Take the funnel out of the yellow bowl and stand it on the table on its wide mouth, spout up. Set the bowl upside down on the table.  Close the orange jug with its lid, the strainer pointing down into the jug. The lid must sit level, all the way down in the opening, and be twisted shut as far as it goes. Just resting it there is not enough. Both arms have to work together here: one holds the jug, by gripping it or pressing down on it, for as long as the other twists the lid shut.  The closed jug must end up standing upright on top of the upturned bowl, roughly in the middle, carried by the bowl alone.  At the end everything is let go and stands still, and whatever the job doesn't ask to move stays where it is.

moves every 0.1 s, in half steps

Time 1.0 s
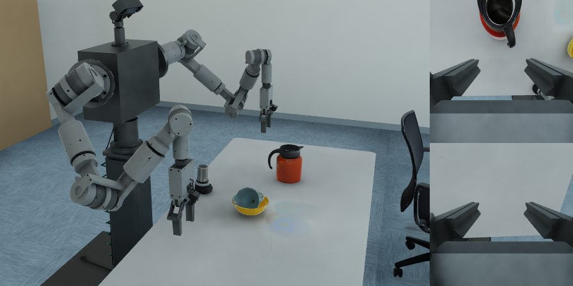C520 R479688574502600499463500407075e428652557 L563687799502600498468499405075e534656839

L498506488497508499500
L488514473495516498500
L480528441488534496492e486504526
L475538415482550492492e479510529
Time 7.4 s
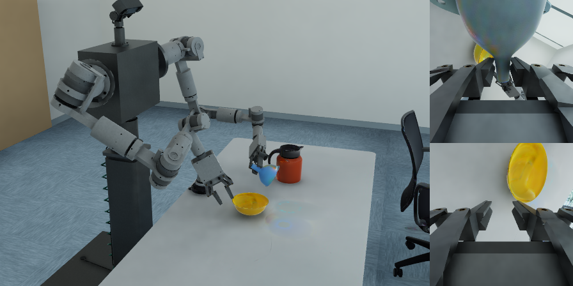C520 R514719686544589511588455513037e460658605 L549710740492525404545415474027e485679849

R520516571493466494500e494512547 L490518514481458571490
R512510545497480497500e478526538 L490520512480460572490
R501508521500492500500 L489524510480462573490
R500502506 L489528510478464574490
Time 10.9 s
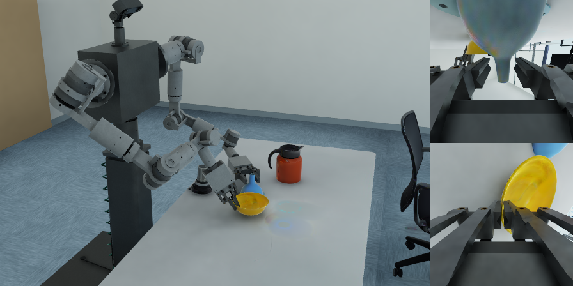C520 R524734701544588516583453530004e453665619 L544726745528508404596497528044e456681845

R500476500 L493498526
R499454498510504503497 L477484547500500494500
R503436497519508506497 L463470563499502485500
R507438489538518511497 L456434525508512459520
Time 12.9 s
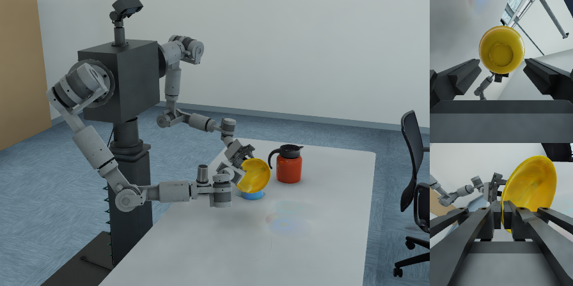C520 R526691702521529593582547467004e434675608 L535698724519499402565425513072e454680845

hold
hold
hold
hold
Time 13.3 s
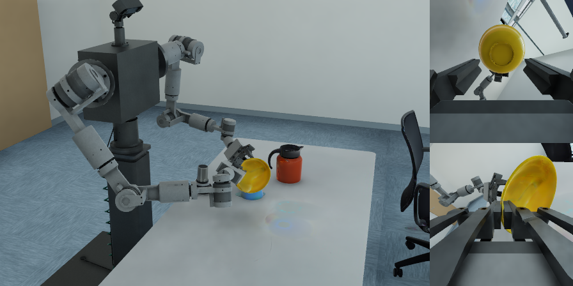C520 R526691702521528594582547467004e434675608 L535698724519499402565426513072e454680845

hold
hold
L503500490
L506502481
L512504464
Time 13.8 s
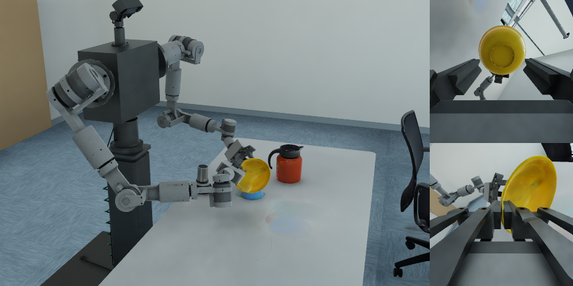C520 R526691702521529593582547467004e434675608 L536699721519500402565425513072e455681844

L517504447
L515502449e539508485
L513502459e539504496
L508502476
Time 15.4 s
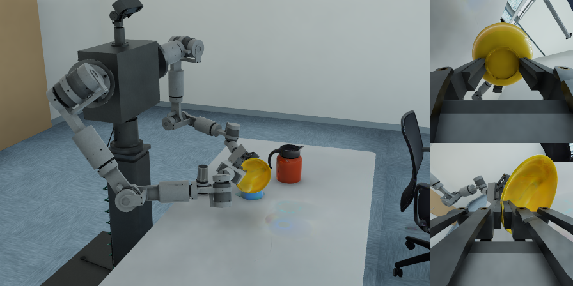C520 R526691702521528594582546467005e434675608 L539699710519499402565425513057e463682840

R500500500500500500528
R500500500501500502524
R499500498500500500506
hold
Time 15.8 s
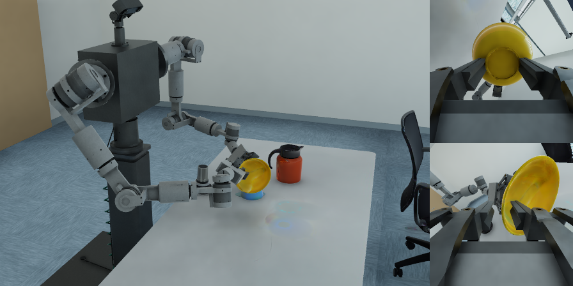C520 R526690703521528594582546468030e434675608 L539700710519499402565425513057e463682840

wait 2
R498496488
R495492476
R489486453 L502502499504502499490
R486482433 L504506499510504498490
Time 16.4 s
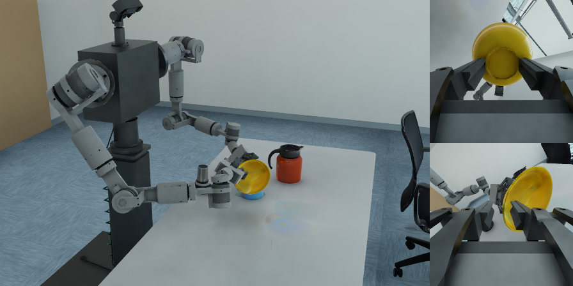C520 R524688696521528594583546468030e433675604 L538701710518502402566426510057e466682842

R489486440 L509512495524510495490e575486553
R491490459503502501500 L516516492534516494490e614476566
R495496481 L523522494544518492490
R498500494 L526524490552520489490
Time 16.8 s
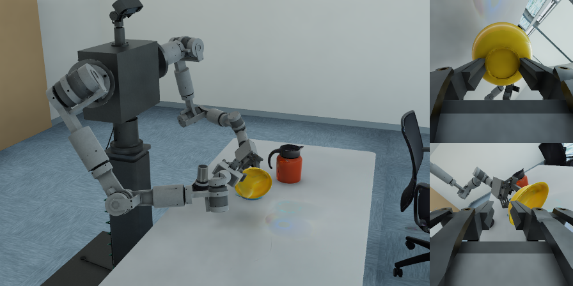C520 R522686689521527594582547468030e430675599 L542705709507528404566426483057e487677850

L527524486553520487490
L530522483554516491490
L524518478555510494490
L524514474554508497490
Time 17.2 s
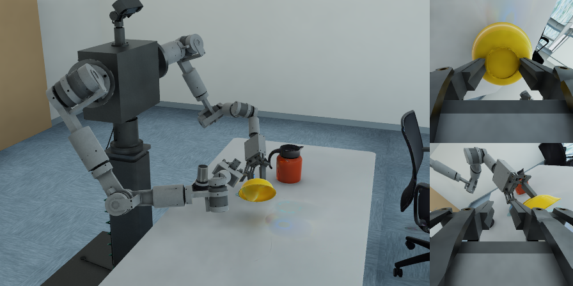C520 R522686689521527594582547468030e430675599 L546711706499564423560439449057e511671837

L519514472553504500490
L517512470554500501490
L509516473554500501490
L504518475554500501490
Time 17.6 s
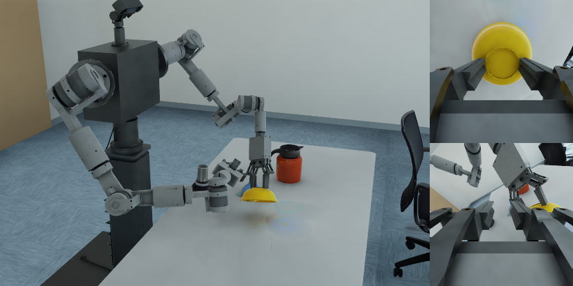C520 R522686689521527594582547468030e430675599 L548716701496589455562467429057e528661809

L497526486555502499490
L494532496554506495490
L493540505548508491490
L494544507545508488490
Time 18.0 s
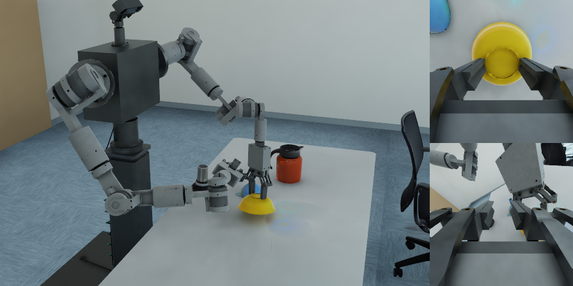C520 R522686689521527594582547468030e430675599 L546725702498600492558494419057e530649782

L498538505527506492490
L501524497507502495490
L504520500
L504516500
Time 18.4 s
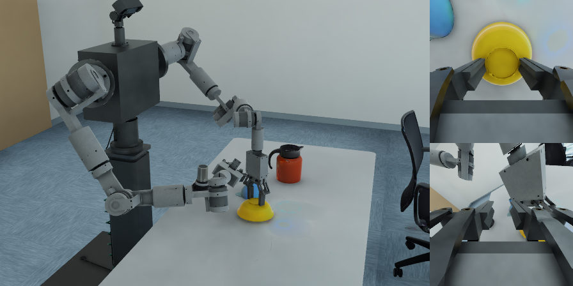C520 R522686689521527594582547468030e430675599 L545730702500600500557500418057e527646775

L504508500502500499518
L506502500501500497518
L506500498499498498517
L506500500499498498507
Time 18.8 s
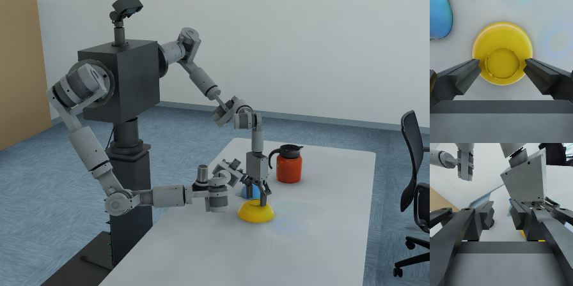C520 R522686689521527594582547468030e430675599 L545731703501600501557501418073e526646774

L504498500
L504498500
L504500500
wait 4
L500488500
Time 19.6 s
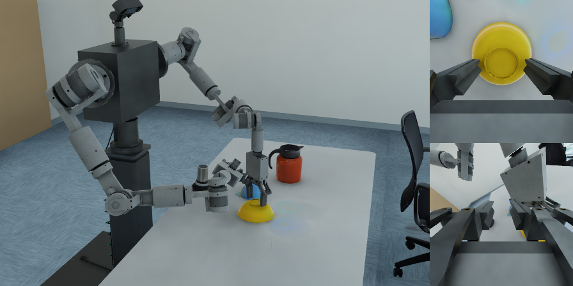C520 R522686689521527594582547468030e430675599 L546731702501600501557500418073e526646774

L500476500
L488460519495500510500
L476448539491500521500
L458456575483500534500
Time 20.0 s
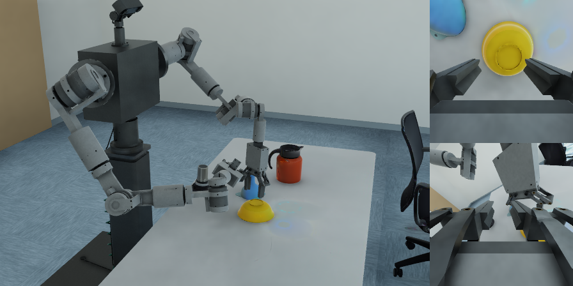C520 R522686689521527594582547468030e430675599 L541722707490599494556501417073e530648784

L438468602476502545500
L430478617475504548500
L425478613473506548500
L422480612471508549500
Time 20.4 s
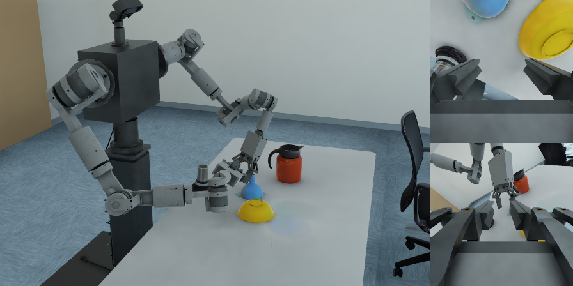C520 R522686689521527594582547468030e430675599 L526716730456587477552503414073e531660813

L420482613471508547500
L417488610473506548500
L414496609475506548500
L421504593480504544500
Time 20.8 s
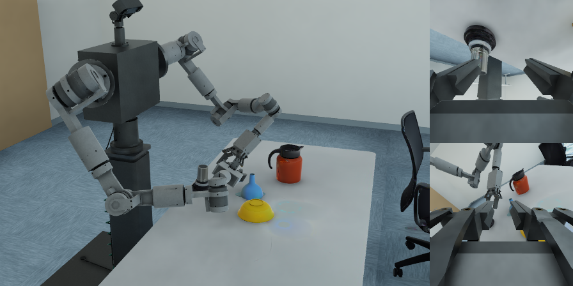C520 R522686689521527594582547468030e430675599 L508714752429561465545502411073e521667836

L429508580485500540500
L451506552490498529500
L469506533496498518500
L486502514498500507500
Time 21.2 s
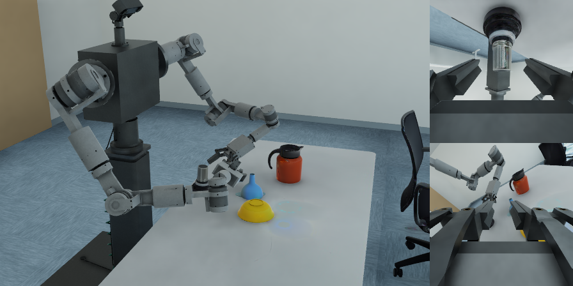C520 R522686689521527594582547468030e430675599 L499716762419545462545505411073e514669844

L495502504
hold
hold
L489504493500498500500
L479510489500494500500
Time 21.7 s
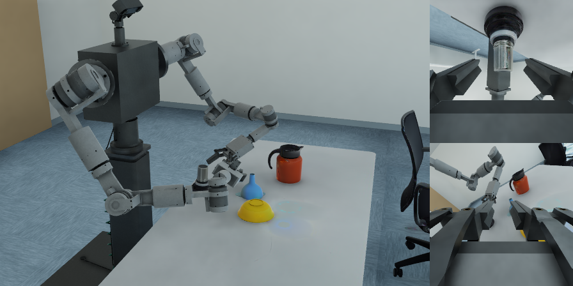C520 R522686689521527594582547468030e430675599 L497716762419545461546505411073e512670845

L461522480500492500496
L443530474500490500500
L448526475500492500500
L458522479
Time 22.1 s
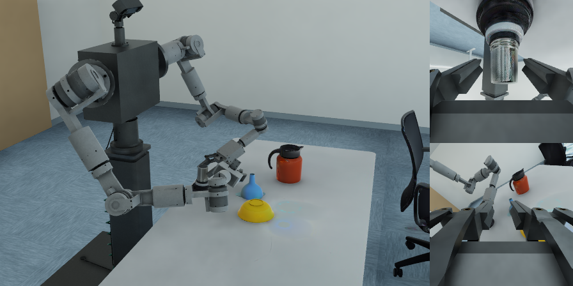C520 R522686689521527594582547468030e430675599 L488722757422545456551505414069e504673847

L471514485
L481510490
L490506495500498500460
L497502499500498500460
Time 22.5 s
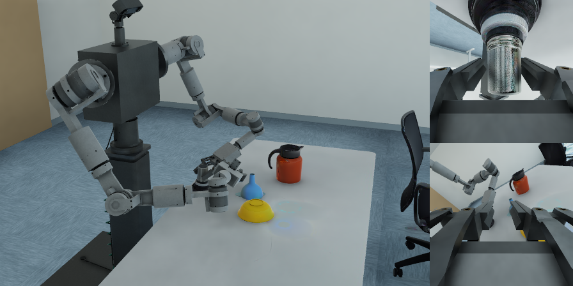C520 R522686689521527594582547468030e430675599 L484723755422545456551504414053e501675847

L500500500500500500460
L500500500500500500460
L500500500500500500460
L500500500500500500460
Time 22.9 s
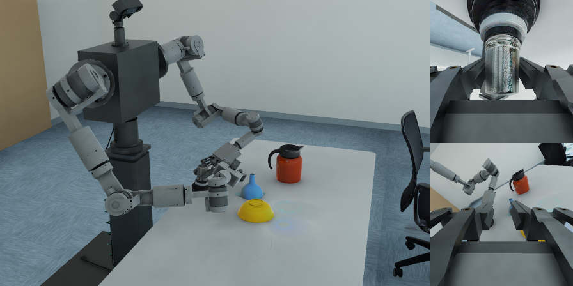C520 R522686689521527594582547468030e430675599 L484723755422545456551505414047e501675847

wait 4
R499498492493498494500 L500486500
R496498484489498487500 L500474500
R494492460478492470500 L503452490492502495490
R490484440467486457500 L508436482485504488490
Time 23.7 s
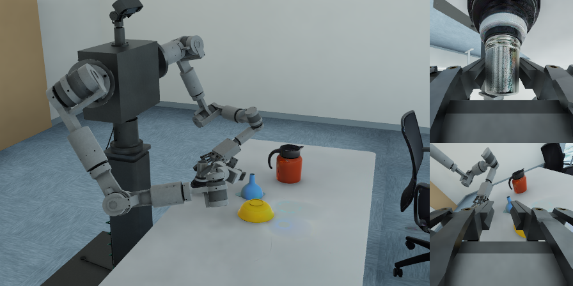C520 R521685683522534591590530467030e431673593 L484716753423545454551500414047e501674847

R489474419460476449509 L521448454461512470490
R488464404457466441508 L534466425441518451490
R491460418458456445511 L539470415437518445490
R493460441460450451506 L539466415437518445490
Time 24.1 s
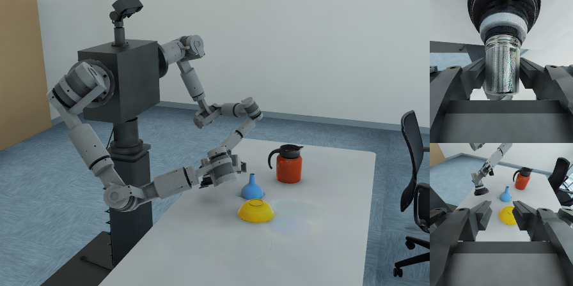C520 R518678666515554583598484493039e439663580 L491709739433550445529450419047e502675844

R501460487465454464505 L541464414439518444490e488514462
R506466523469458475500 L541462414440518441490e487514458
R507472531479470484500 L542462416441520439490
R507478525488482492500 L542462418443520438490
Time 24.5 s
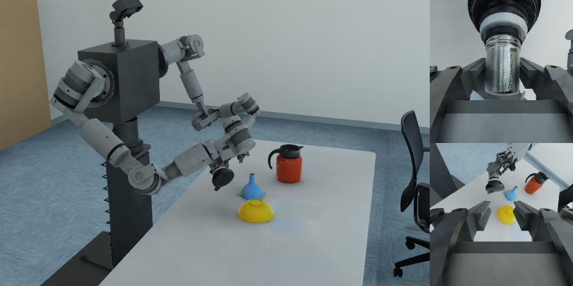C520 R519672668504567574592469522041e455652581 L501701722446549432486415450047e501677837

R502490512494492496500 L542464423445518437490
R501496504 L539464428447518437490
Re501506515 L534468436450516433490
Re502508516 L532472441450512433490
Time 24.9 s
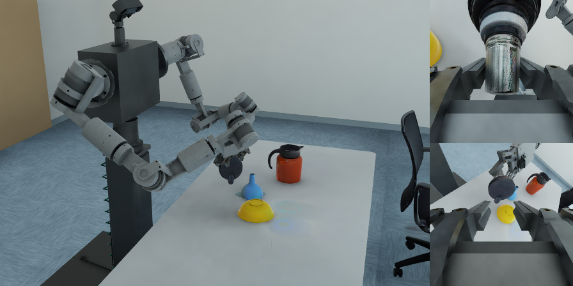C520 R520671669504568573592469525041e458651583 L509694707459543419438422490047e499679832

L525476448452510433490
L523478453455510431490
L518482461462508437490
L513484467467506444490e462510490
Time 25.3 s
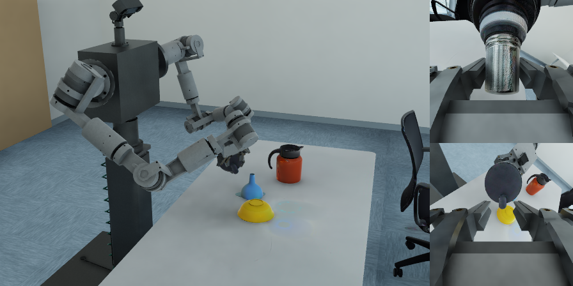C520 R519671670503568573592469525041e458651584 L513690697471533410408463516047e493681832

L509490478478504463490e471508491
L505494485486502480490
L502496493494500489490
Re502504510
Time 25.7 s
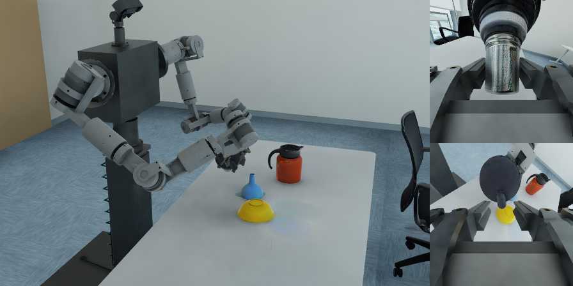C520 R520671669504568573591468525041e458651584 L514689695474529408404478520047e489682831

Re502504510
hold
hold
hold
R501506508499498498500
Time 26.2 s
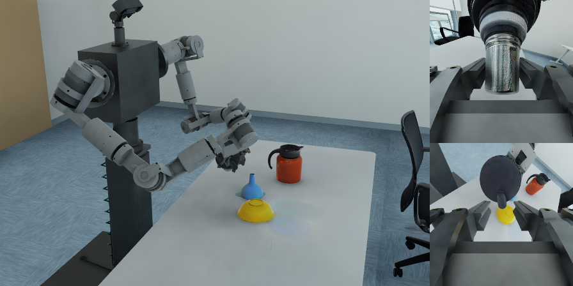C520 R520671670504568573591468525041e458652585 L514689695474529408404478520047e489682831

R500512517500496496500
R498524530502494493500
R498536539500492489500
R499530532500494494500
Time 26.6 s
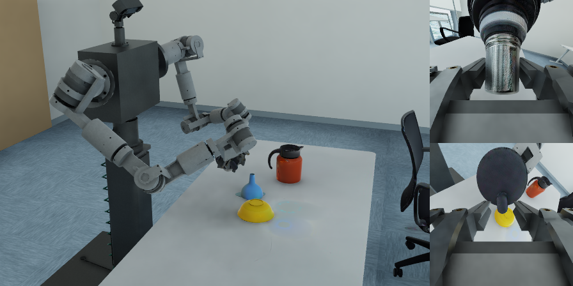C520 R519676676504568573588463530041e456654588 L514689695474529408404478520047e489682831

R500520523499496498500
R499512515
R500508511
R502504506500500500460
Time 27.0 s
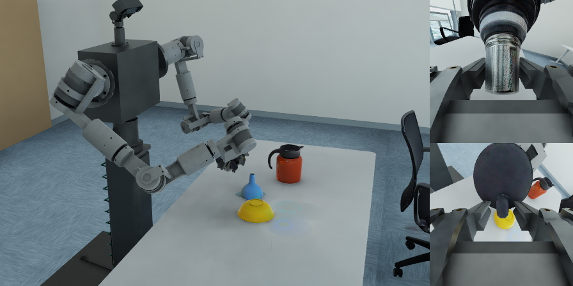C520 R520678679504568573587462531036e456655590 L514689695474529408404478520047e489682831

R501502502500500500460e497508510
R500500500502500499469e497506510
R498500501500500500479
R498500501500500500479
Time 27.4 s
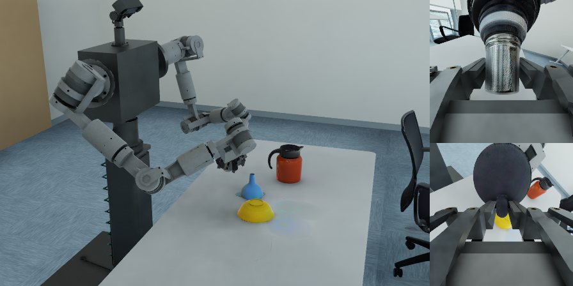C520 R520679678504568573587462531022e456656591 L514689695474530408405477519047e489682831

R500500500500500500479
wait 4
L500500500500500500526
L500502500500502500526
L500500500500500500524
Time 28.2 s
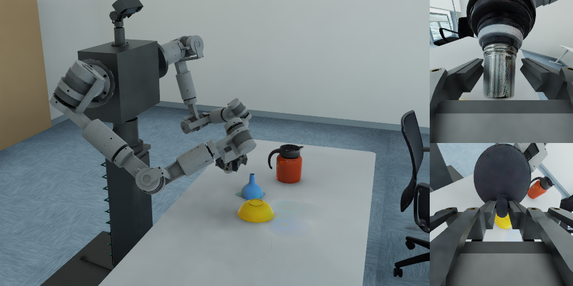C520 R519679678503568573587462531022e456656591 L514688694474529408404478520067e489682831

L501502502500500500508
L501504502
hold
hold
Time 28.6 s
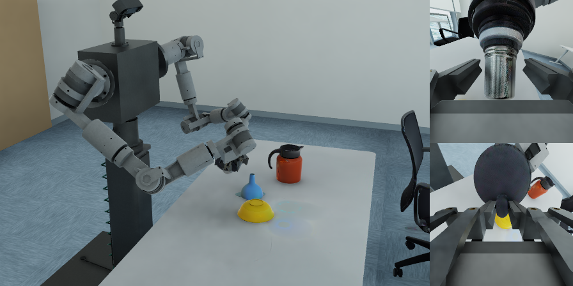C520 R519679678503568573587463531022e456656591 L514688694474528408404479520071e489681831

L504496511
L506494523
L514488548
L521482569
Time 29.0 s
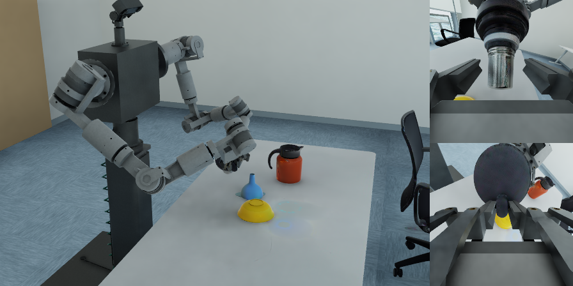C520 R519679678503568573587463531022e456656591 L516685701474528408405478520071e488681835

R498496494499506503490 L540498568503484497500
R498492488498512505490 L555514556508468493500
R497482469494526513490 L565534548510456492494
R497474452491538521490 L572544544512448491494
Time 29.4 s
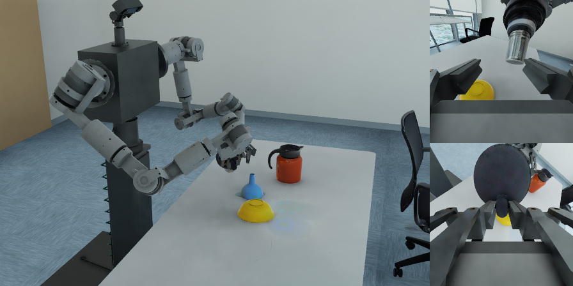C520 R519676675509571570594471518022e455656589 L529690713499534406402483495068e476681844

R496464437488548524490 L564548545512446493492
R494458427485556529490 L558546547509448495500
R495460434486550525490 L550544550509448501494
R494466445488540519490e522478502 L543540552510448505495e376480454
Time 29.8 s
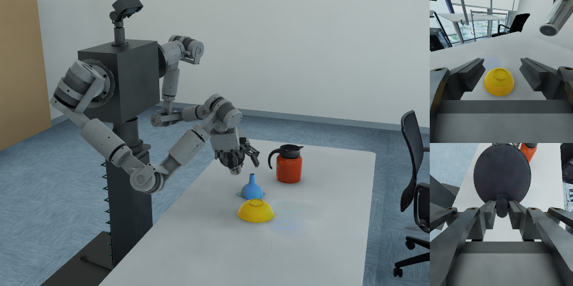C520 R517669661518580558598491483022e457652585 L541699723535541416411486456060e448680837

R497476463492526514490e519486510 L533534556508450505493e386472451
R500484477495516508490 L529532560508452505500
R499494492498508505490 L524528564509452507494
L521522567510454505500e463478520
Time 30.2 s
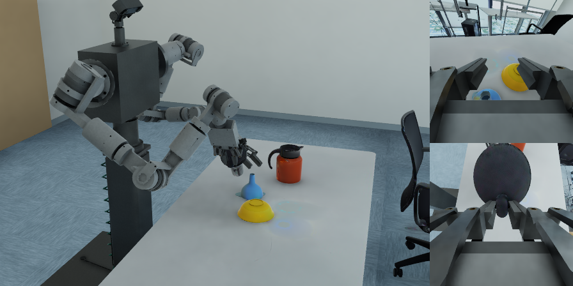C520 R516666656519583553596496473022e459650586 L548704736561547437435484425052e430675830

L520518578513454500495e474482529
L521516586514454497500
L524512600514454493500
L528506611513450489500e494492517
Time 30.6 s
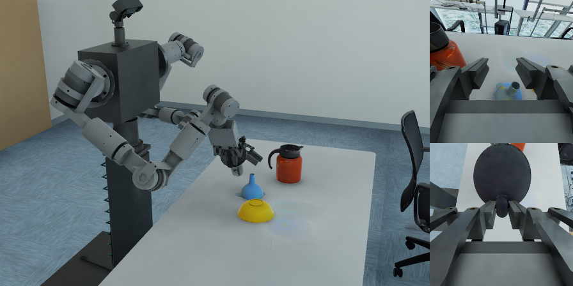C520 R516666656519583553596496472022e459650586 L553706756581549466466491406048e425671833

L531502619512450481500e500496517
Re500506513 L536496621514452474500
Re499506515 L531498608512458474500
L528498594506464476500e542518521
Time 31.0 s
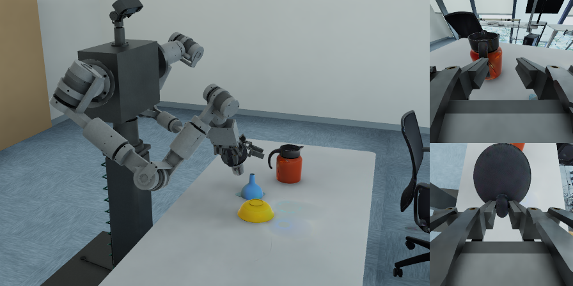C520 R517666656519583553596496472022e459651587 L560706779594535499500499400048e425671834

L520498565505476483500e556522535
L515496541505486490500
L506500517502494495500
L501502504e514504510
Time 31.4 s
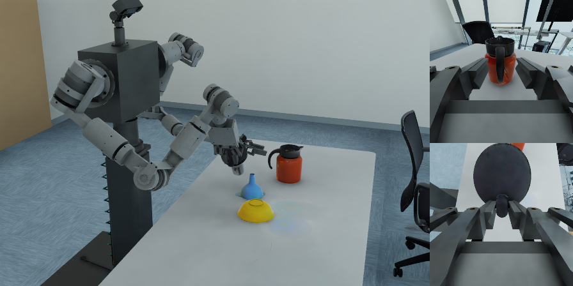C520 R517666656519583553596496472022e459651587 L562706787595529509509500400048e431674838

Le512504510
hold
hold
hold
L511504502
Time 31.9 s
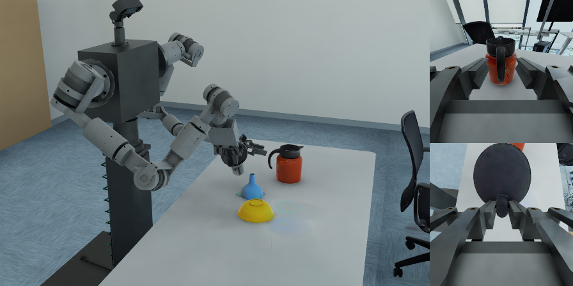C520 R517666656519583553596496472022e459651588 L562706787595528509509501400048e434675839

L525508504
L545514507500498500493e570522523
L561518509500498500493e594526529
L559514510500500500494
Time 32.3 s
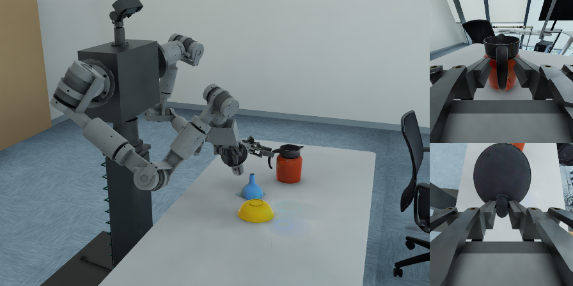C520 R517666656519583553596496472022e459651588 L572709789595529510510501400040e446678843

L547512506
L534508505e550508514
L524504502e549504518
L511502502500500500460
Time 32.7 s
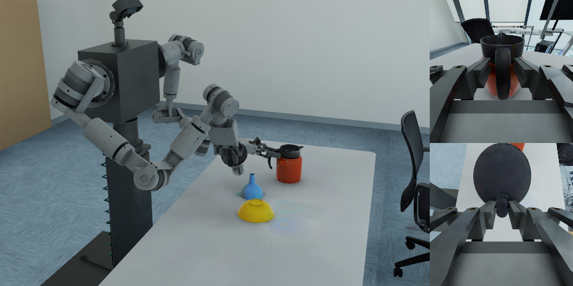C520 R517666656519583553596496472022e459651588 L578711789595529509510500400034e454679845

L503500501500500500460
L500500500500500500473
L500502500500500500477
L500500500500500500477
L500500500500500500477
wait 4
L500490500
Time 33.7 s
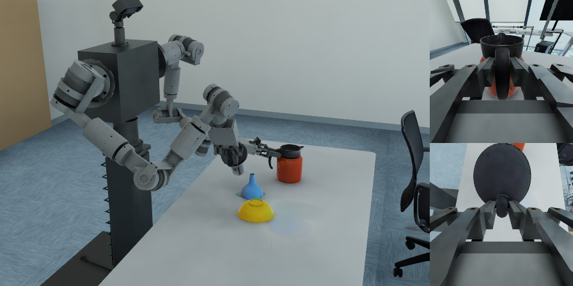C520 R517666656519583553596496472022e459651588 L579710789595529509510500400024e455679845

L500478500
L488460485500504500490
L477442472502510499490e508494521
L460444444499520498490e512492532
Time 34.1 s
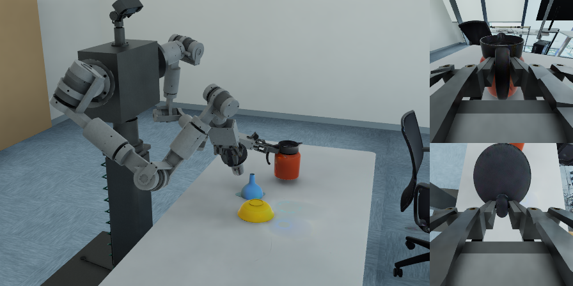C520 R517666656519583553596496472022e459651588 L574703785595530505505501400024e455679847

L450452423499528498490
L448456411500532500490
L451458407500532500490
Re500506511 L467452406500532500490e529500510
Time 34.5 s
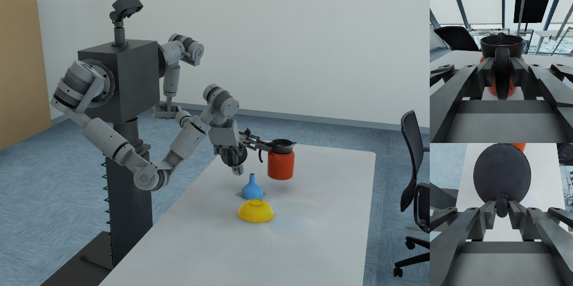C520 R517666656519583553596496472022e459651588 L564694766594530483482501402024e455678850

Re500506513 L482442406499532498490e546504502
L491444401497530499490
L492452398497526499490
L478472395497524499490
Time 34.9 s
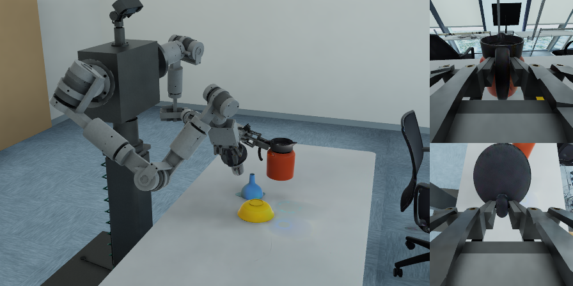C520 R517666656519583553596496472022e459651589 L561685746588530464462501408024e464679847

L466490395499524498490
L454504398500522500490
L451510401500520500490
L445516403500520500490
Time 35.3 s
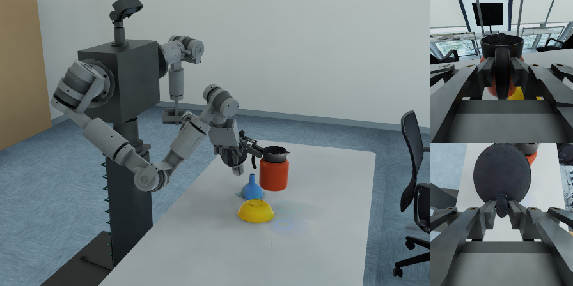C520 R517666656519583553596496472022e460651589 L552687725581531450448501415024e467681840

L443518404499520498490e526506467
L442522406499520498490e532504467
Re500506511 L443522408499520498490
Re500506513 L441526409499518498490
